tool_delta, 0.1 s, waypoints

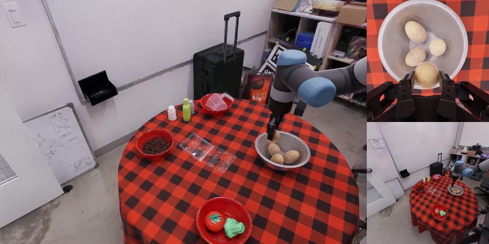R 305 574 653, 0 100 0, -56 0 -83, 40. Camera 712, -3 62 79, 100 4 0

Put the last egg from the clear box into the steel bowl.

R496511543500500478460
